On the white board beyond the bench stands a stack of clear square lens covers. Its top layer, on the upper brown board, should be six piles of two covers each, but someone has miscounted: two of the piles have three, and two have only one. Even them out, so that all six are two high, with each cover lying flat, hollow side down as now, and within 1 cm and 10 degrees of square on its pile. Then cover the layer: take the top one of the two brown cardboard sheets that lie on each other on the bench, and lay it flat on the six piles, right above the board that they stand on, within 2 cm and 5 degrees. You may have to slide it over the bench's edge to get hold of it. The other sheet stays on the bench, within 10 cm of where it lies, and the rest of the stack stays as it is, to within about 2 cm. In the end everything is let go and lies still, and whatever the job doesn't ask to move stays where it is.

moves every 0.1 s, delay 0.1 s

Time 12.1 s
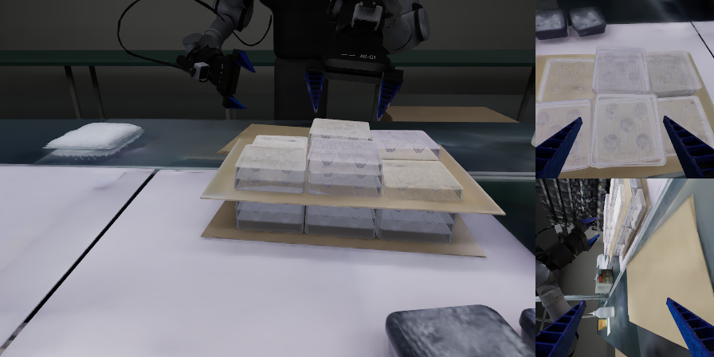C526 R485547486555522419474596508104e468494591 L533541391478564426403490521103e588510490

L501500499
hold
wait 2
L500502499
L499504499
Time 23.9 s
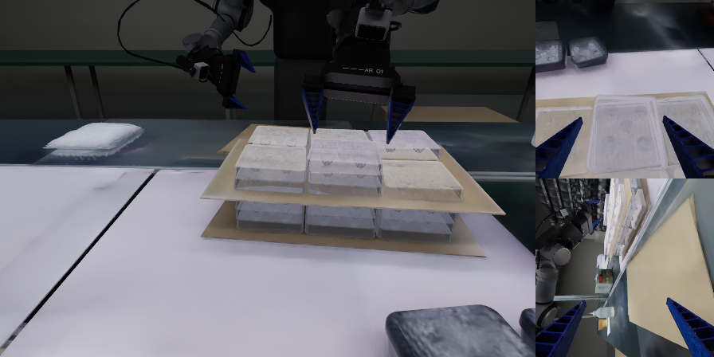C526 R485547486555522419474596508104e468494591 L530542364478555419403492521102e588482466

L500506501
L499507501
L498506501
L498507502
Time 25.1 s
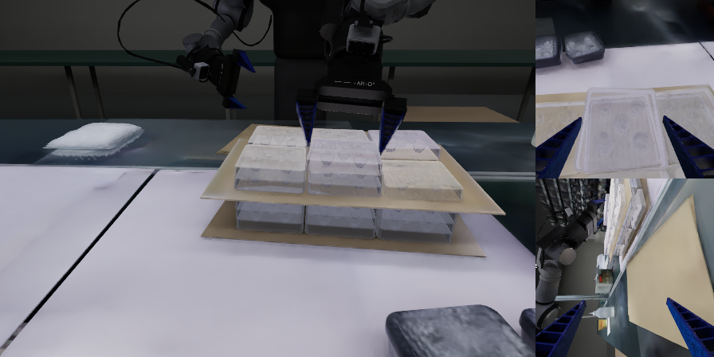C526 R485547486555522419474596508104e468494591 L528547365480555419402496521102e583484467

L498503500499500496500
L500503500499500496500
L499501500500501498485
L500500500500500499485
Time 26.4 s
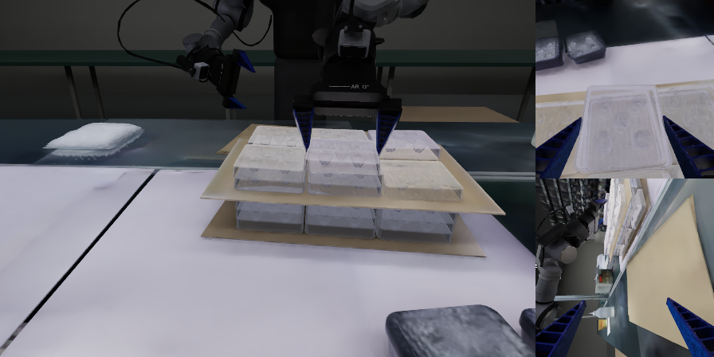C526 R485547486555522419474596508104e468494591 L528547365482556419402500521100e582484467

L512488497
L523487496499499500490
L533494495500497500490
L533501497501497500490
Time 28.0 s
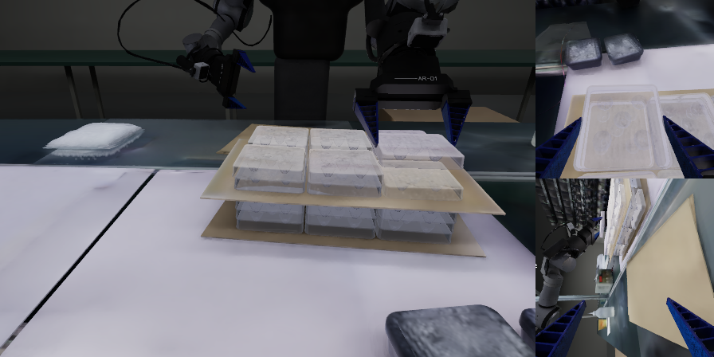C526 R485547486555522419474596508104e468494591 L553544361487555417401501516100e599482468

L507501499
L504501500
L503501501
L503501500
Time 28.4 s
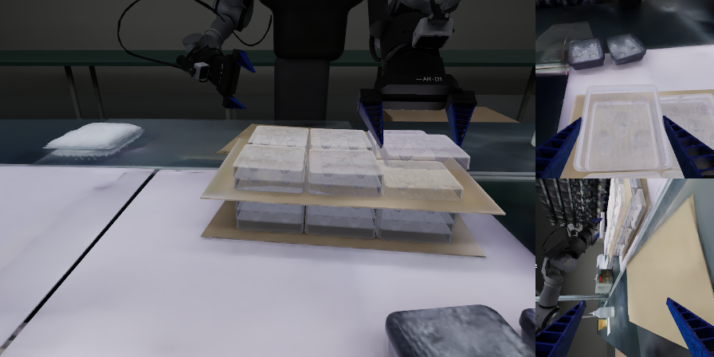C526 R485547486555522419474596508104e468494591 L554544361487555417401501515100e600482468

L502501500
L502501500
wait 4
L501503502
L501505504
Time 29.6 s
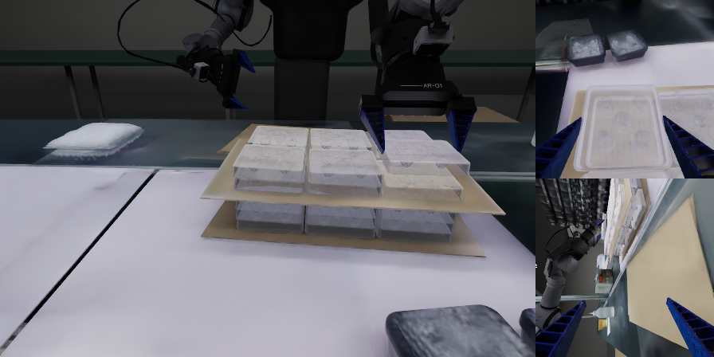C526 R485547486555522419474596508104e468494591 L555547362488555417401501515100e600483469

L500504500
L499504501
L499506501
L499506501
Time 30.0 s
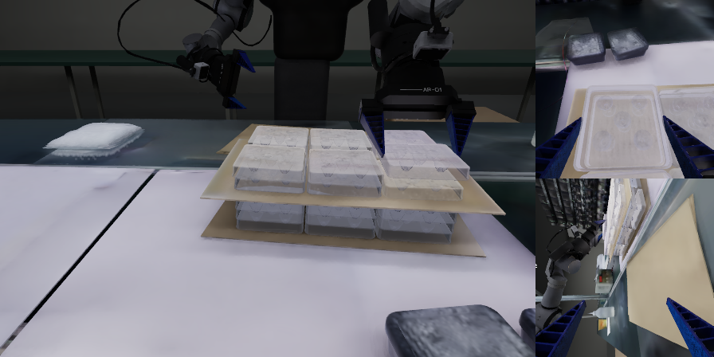C526 R485547486555522419474596508104e468494591 L555549362488555417401500515100e600484469

L500503500499500500514
hold
L499502501
L498501501
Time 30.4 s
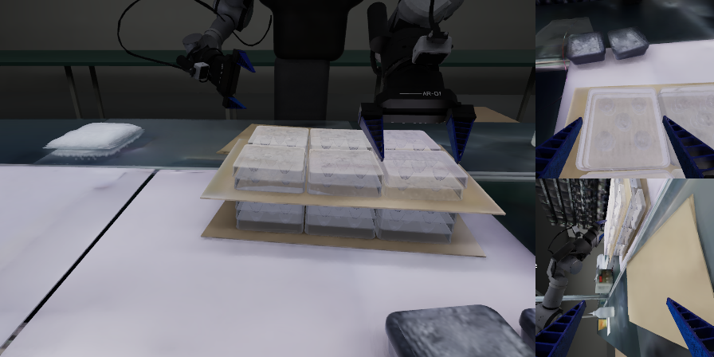C526 R485547486555522419474596508104e468494591 L555550362488554417401501515102e599485469

L498501501
hold
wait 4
L500496500
L500491500
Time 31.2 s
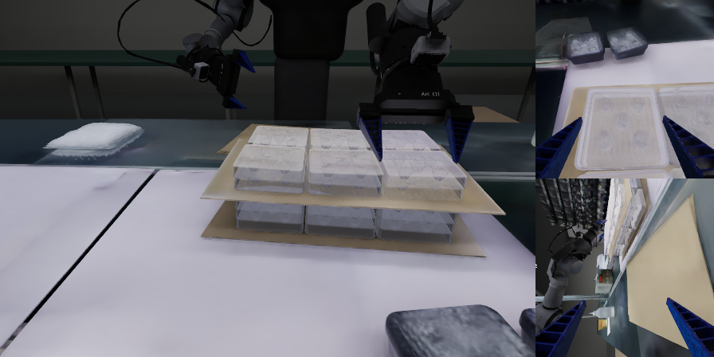C526 R485547486555522419474596508104e467494591 L555550363488554417401500515102e600484469

R496502495503501500460 L500482501501500500500
R493504490506503501460e479494500 L499476503
R488505480509505501460e470493498 L494480515503502499460
R485507475513506500474 L490490528506503498460
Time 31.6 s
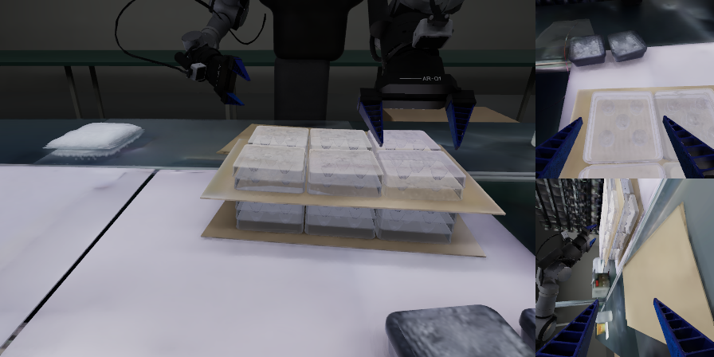C526 R482549482550530419474595519058e461493590 L555543366488558419401500515089e603481469

R490502481507504501486 L491494519504502499460
R492501483506503501500 L491497520505502499460
R487507480511506500500 L492499528507502498460
R488503479508505500500 L489498527506502498465
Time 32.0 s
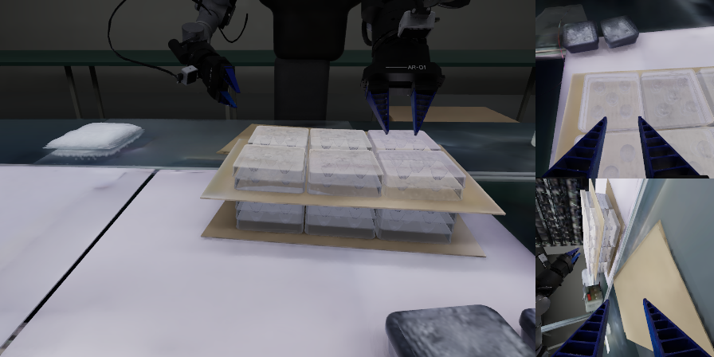C526 R475552473543543421476590536045e450491587 L551543377487565425402501517025e607479469

R496502489505505502500 L490498528506502498480
R498504496505507503500 L490498531507503499494e505501502
R502502499504506502500 L491499527506502499500e504502502
R508501509501508504500 L491500528506501499500
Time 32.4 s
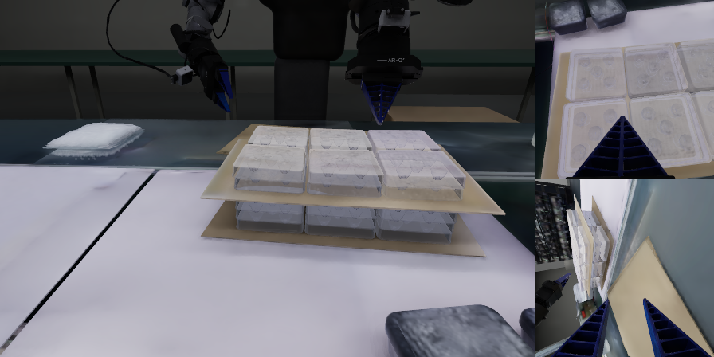C526 R473553470534551421477586545045e447489586 L546543389487572432402501520000e609478469

R514500520499510506500 L490500532507502498505
R515500521499510505500 L490498527506502499505
R513499520498510505500 L491498526506502499500
R514500524498511506500 L490499530507502498500
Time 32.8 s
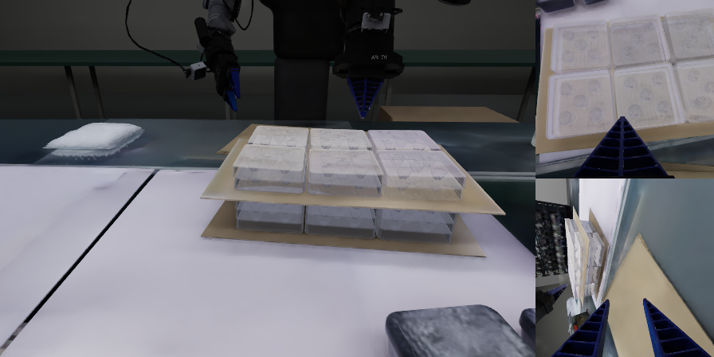C526 R478553478517551416474585546045e462485594 L543544402487579441403501522001e609478469

R514501523499510505500 L490498527506502499500
R513501523499509504500 L489499528506502499500
R512502526498508504500 L489500530507502498500
R511504525499506502500 L489500526506502499500
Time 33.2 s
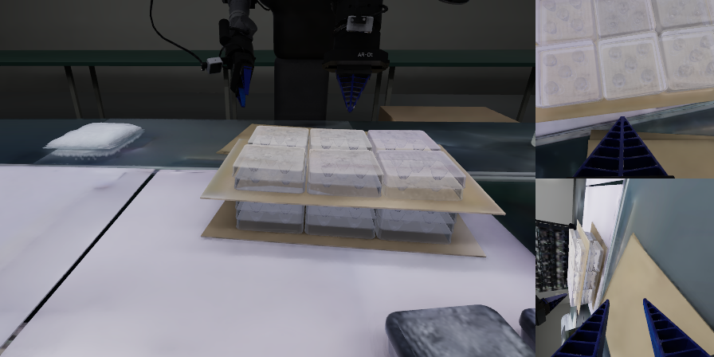C526 R483553488501549413474585547045e470477600 L539544415488586450403501525001e607478468

R506505529498500498500 L490506519505502499500e492509501
R500504533496496495500 L488512518506501499500e488512501
R500506530497494496500 L490514516506500499500
R499505530496493495500 L491517511505500499500
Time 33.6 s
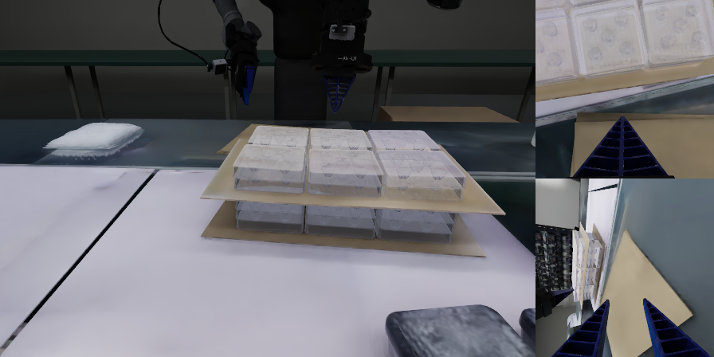C526 R483555500505544410477588542045e452472597 L534548422488589457404499526001e603481468

R496504533495492492500 L490522509505500498500
R495506533496491493500 L490523509505500498500
R495506533496491494500 L490522508505500499500
R495506535495491493500 L490524509505500499500
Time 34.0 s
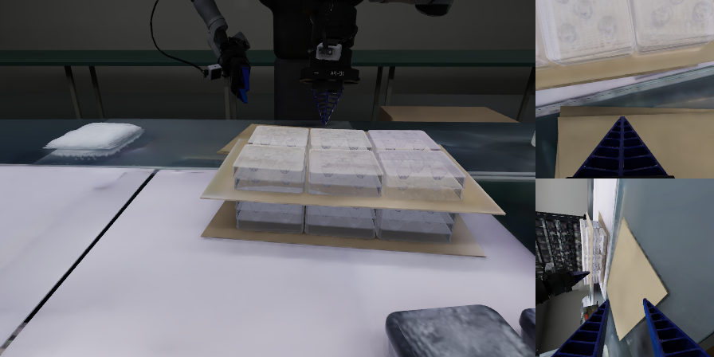C526 R481556512520535409483593533045e436472588 L529557426489592463404499526001e597484468

R494506534496491494500 L491523509505500498500
R495509533496491495500 L493521507504500498500
R496510532496490494500 L495520504
R497511530496491495500 L497518503502500499500
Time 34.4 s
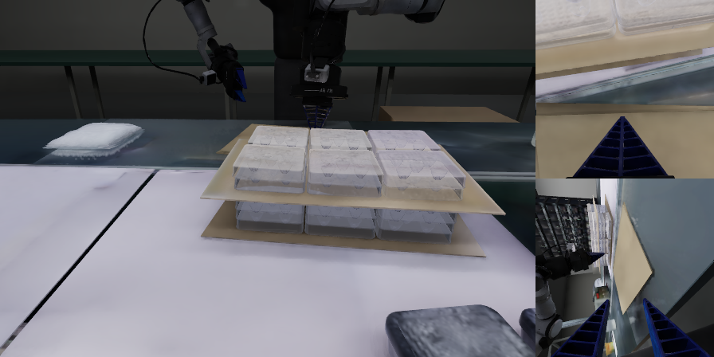C526 R479558526535526410490597524045e432476583 L525566429491594468403500526001e591487469

R498507517498495498500 L499511502
R501508513499496499500 L500508500
R502508513498495499500 L500508500
R501510513498495499500 L501508501
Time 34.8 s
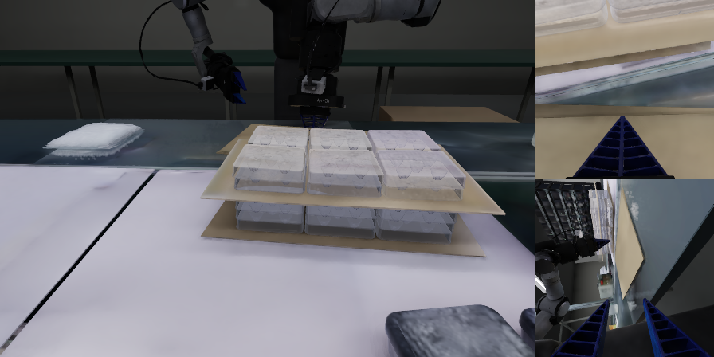C526 R479561533543522412490598520045e434482581 L525570430492595470403500526001e589489470

R500508510498496499500 L501506500
R501507508499497500500 L501505500
R501505507499497500500e508506503 L500504500
R501503506e508505504 L500504500
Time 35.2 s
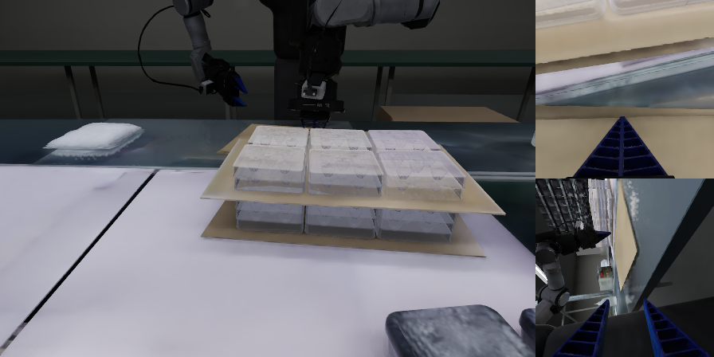C526 R480564536549519415491598517045e436486580 L525572430492595470403500526001e589490471

R498504505499499500500 L500504500
R500503505 L501503499
R501503504500498499500 L501503500
R501503505 L500503500
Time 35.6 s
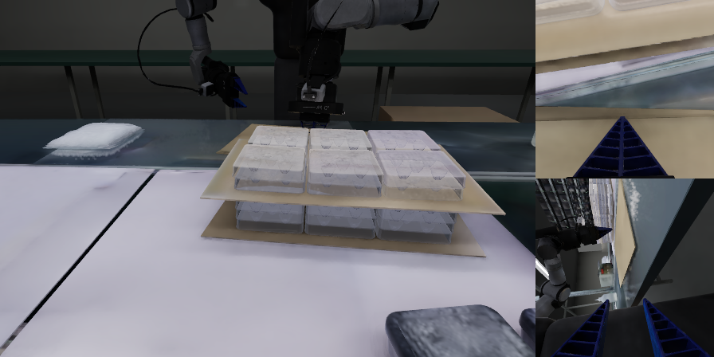C526 R479565538550518415491598516045e438488581 L525573430492595470403500526001e589490471

R501502502 L500502500
hold
hold
hold
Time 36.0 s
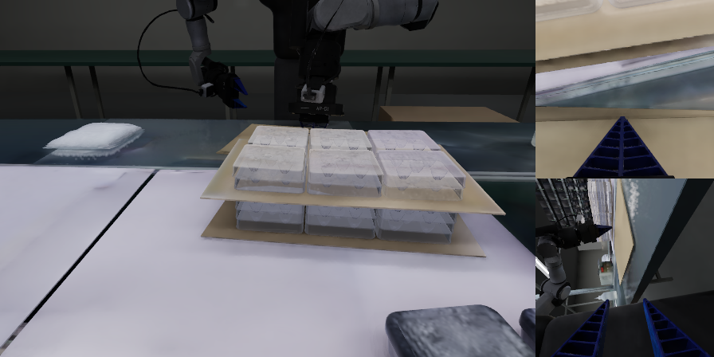C526 R479565539550518416491598516045e438489580 L525573430492595470404500526001e589491471

L501503500
L501505500
L500506501
L499503501
L500503501
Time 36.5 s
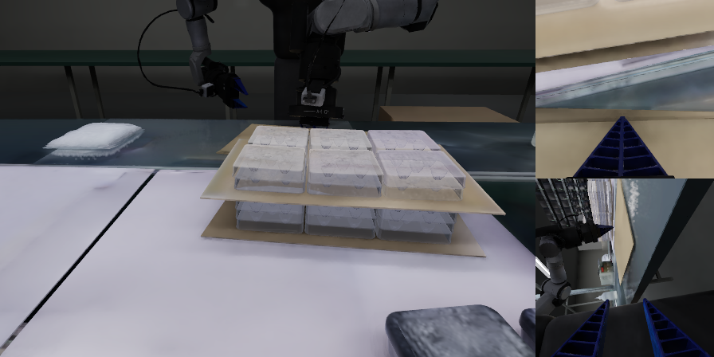C526 R480565539551518416491598516045e438489580 L525575430492595470403500526001e588491472

L500504500
L500504500
L500503500
L500503500
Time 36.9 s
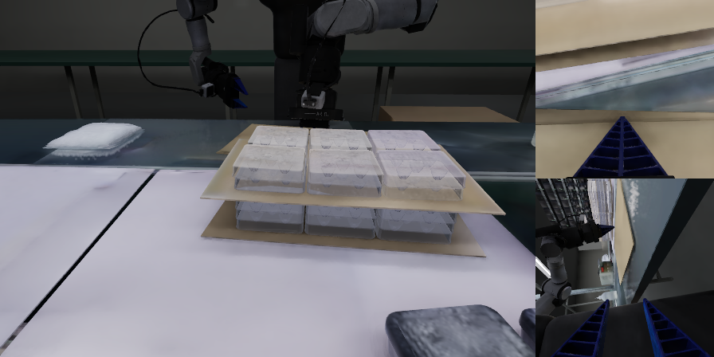C526 R480565539551518416491598516045e438489580 L525576430492595470403500526001e588492472

L499503501
L499502501
L500502500
L500500500
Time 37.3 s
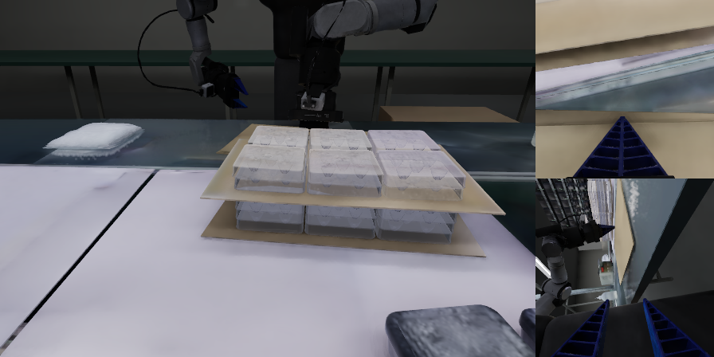C526 R480565539551518416491598516045e438489580 L525577430492595470404500526001e588492472

hold
L500499500
hold
L501500501
L501501502
L502501506
L503501511
L505501523
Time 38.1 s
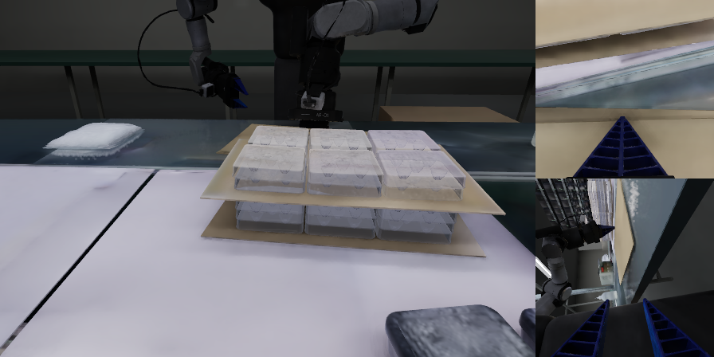C526 R480565539551518416491598516045e438489580 L525577432491595469404500526001e590493473

L507501533
L505502524
L505502524
L507502532
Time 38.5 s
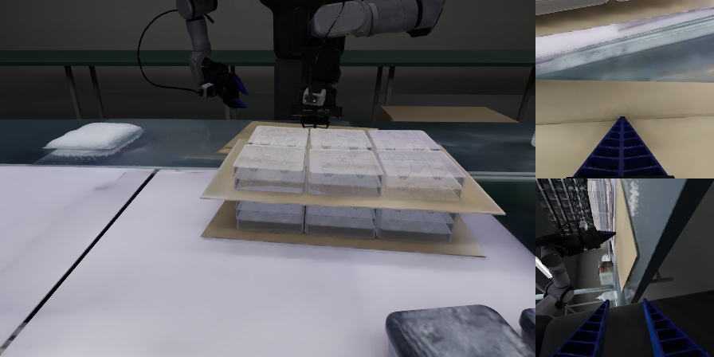C526 R480565539551518416491598516045e438489580 L528577442491595468403500526001e594495474

L505502525
L505502523
L507502527
L506502526
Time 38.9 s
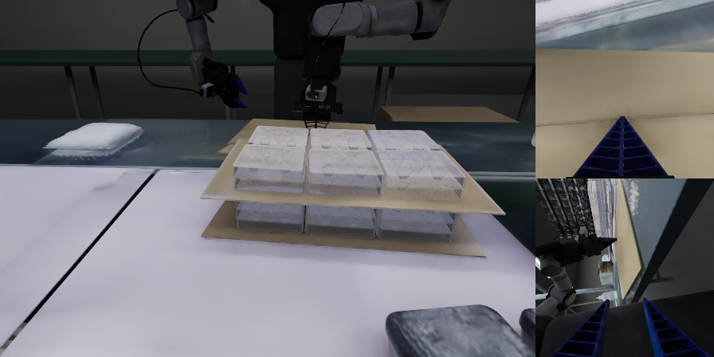C526 R480565539551518416491598516045e438489580 L529577452491595469403500526001e597497477

L505502522e505509509
L504502519e504509509
L504502518
L503502515
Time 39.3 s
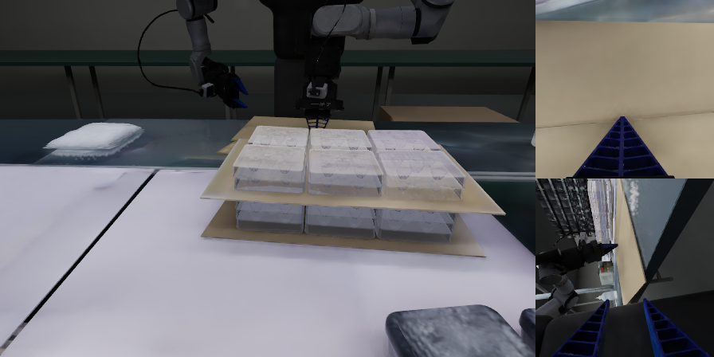C526 R480565539551518416491598516045e438489580 L531577458491595469403500526001e599499479

L503502512
L503502510
L503502509
L503502507
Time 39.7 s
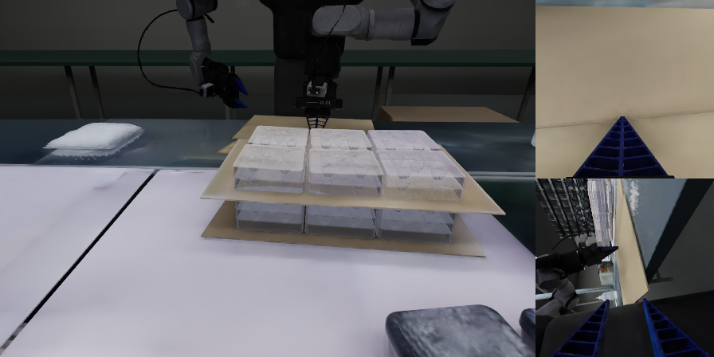C526 R480565539551518416491598516045e438489580 L531577461491595469404500526001e600500480

L503501507
L504501508
L503500508
L502500508
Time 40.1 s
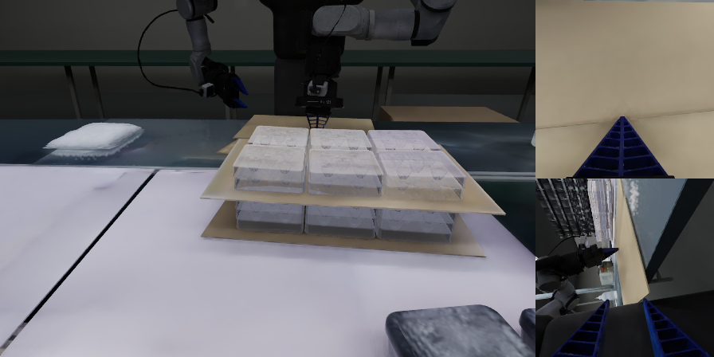C526 R480565539551518416491598516045e438489580 L532577463492595468403500526001e600500481

L500501506
L500502506
L500502505
L500502505
L500502505
L500502505
L500502505
L500502505
R503501500499501500500 L499496503
R507503499 L499490501
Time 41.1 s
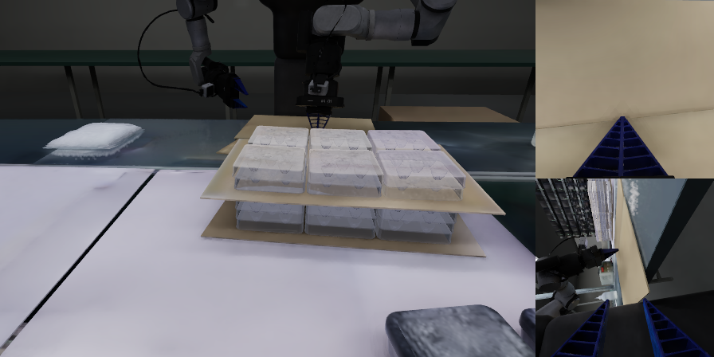C526 R480565539550518415491598515045e439490580 L532576463492595469403501526001e601500480

R510507497500502500500 L503480494
R511511496500503501500 L509474485498500500500
R508515496 L518476483495500501539
R503518496 L525481485494500502539
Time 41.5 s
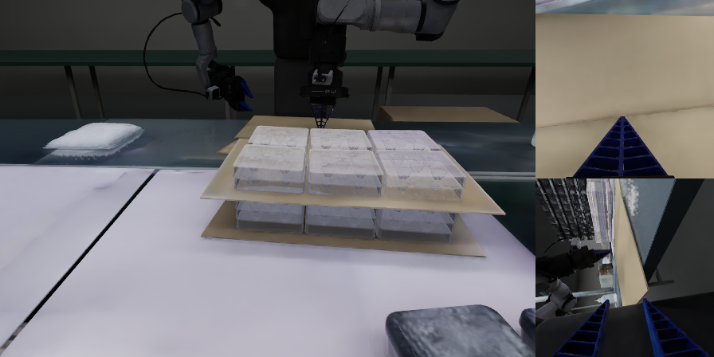C526 R485569538547517414492598515045e443493580 L536568459491594467404500526015e605496479

R500514497 L521487490496500501524
R502511495500499500480 L520488491497500501506
R503510492500500500480 L526486488496500502500
R503507492500500500489e507505500 L523488490496499501500
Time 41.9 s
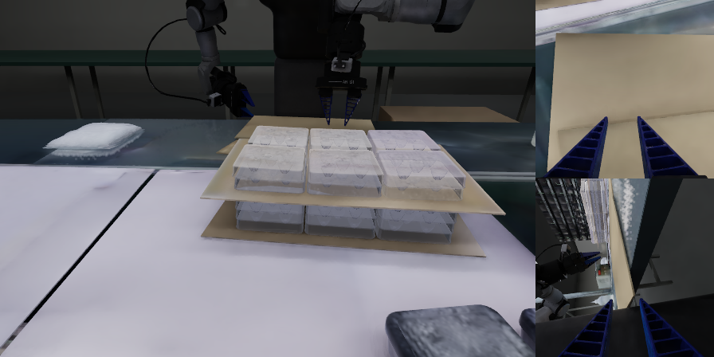C526 R486574535548517414492599515026e447498578 L547562454490592461403500526039e616491480

R504505491 L522488490496499501500
R503504486 L526486488495500502500
R505502488 L523488489496500501500
R504502488 L522488491496500501500
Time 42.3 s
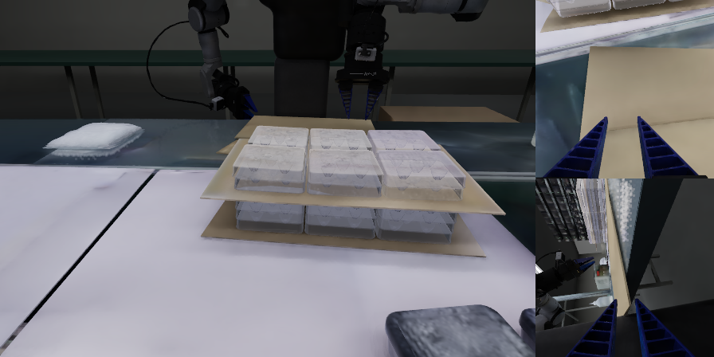C526 R488576531548518414492598516025e448499578 L556557450489589456403500526039e627484483

R505503486 L526485488495500501500
R504501487 L523488490496499501500
R502500492 L522488489496499501500
R501501494 L526486488496500501500
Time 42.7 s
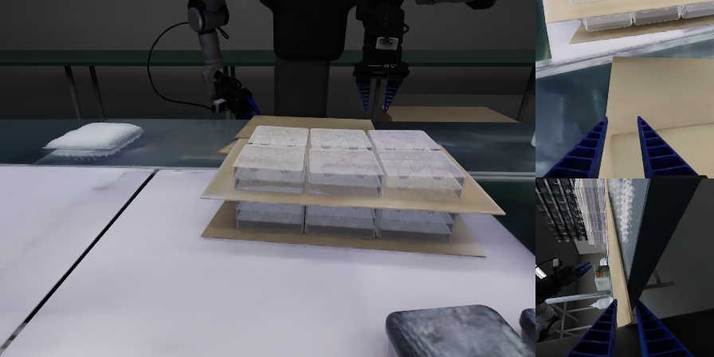C526 R491577527548518414492598516025e448500577 L566552446487586451403500525039e637477488

R500501495 L523488489496500501500
R499500497500500500475 L523488490496500501500
R499500499500500500475 L527486488495500501500
R498500500500500501489 L523488489496499501500
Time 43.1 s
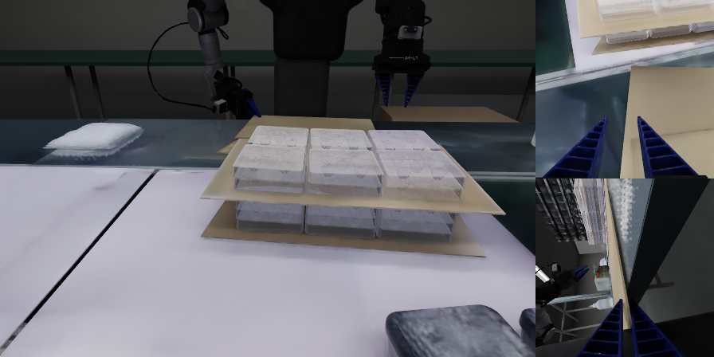C526 R491577526548517414492599515009e447500577 L577547441486582445403500525039e644467495

R498502500500500501492 L522488490497499501500
R498502500500500501492 L527485488496500501500
R498502501501500501492 L524488490496500501500
R498498500500500500492 L524489490496499501500
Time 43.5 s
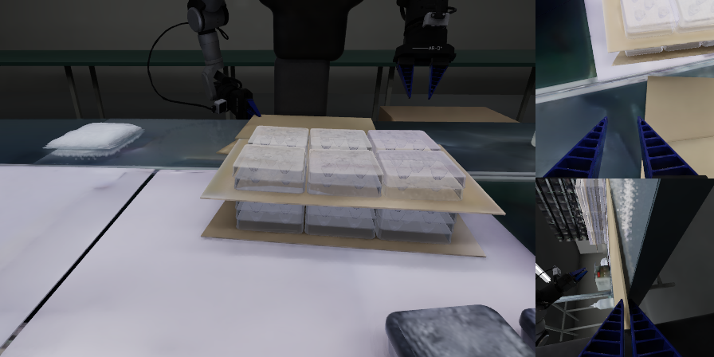C526 R491577526548517414492599515009e448500577 L586542437485579441403500525039e650456502

R499494500498500499492e503498504 L528486488495499501500
R499493499e503498505 L525488489496499500500
R499489499497501499493 L522490490496499501500
R499485498496501498493 L522489489496499501500
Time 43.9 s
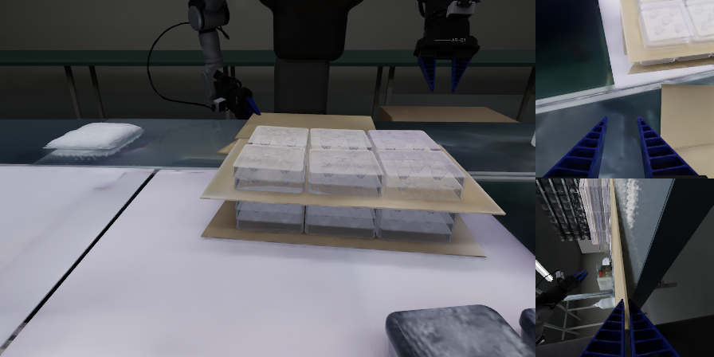C526 R491574525548514413493599512006e448499578 L596537432483575436403499525039e652447507

R500486498496500498494 L523490491497499500500
R500490498497500499500 L515492493
R500488498497500498500 L508496496
R500486498496500498500 L502498498
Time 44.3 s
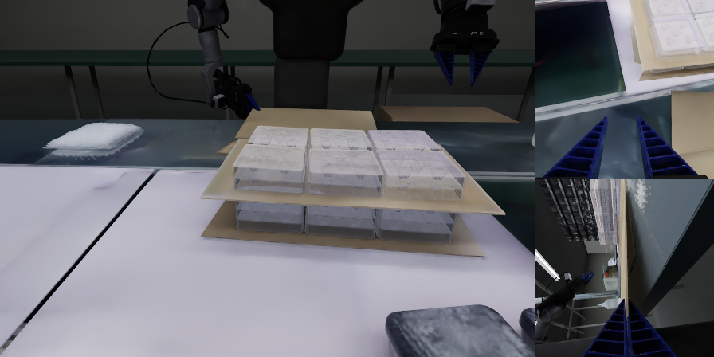C526 R491570525548509413496600508003e447498579 L602534430484573434403500524039e652442511

R501487498496500498498
R501488498496500498498
R501489498496500498498
R501492499
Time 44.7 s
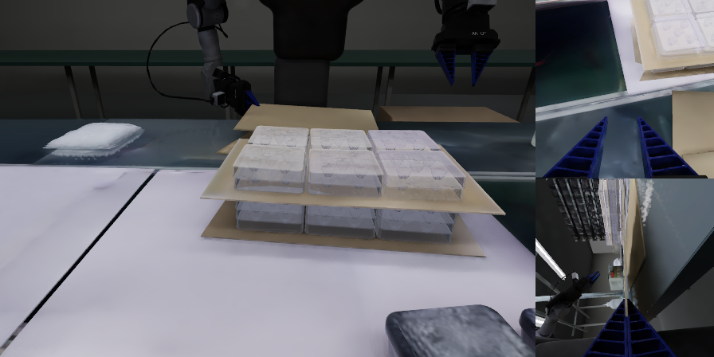C526 R490566524548505412498600504003e446497579 L602534430484573434403500524039e652442511

R501493499
R501491499498499499498
R501491499497499498498
R502491498497500498498
